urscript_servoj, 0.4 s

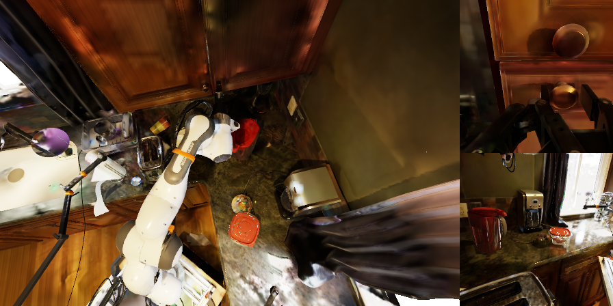R joints 13 13 0 -81 99 155 -11, 797 216 583, 79 61 0, 0 0 100, 36. Camera 291 -193 1324, 34 23 -91, 57 -82 0
servoj([0.2338, 0.2187, -0.0081, -1.4213, 1.7295, 2.6969, -0.1994])
rq_move(143)

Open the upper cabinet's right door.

servoj([0.2195, 0.1978, -0.0146, -1.4490, 1.7264, 2.6609, -0.1984])
rq_move(255)
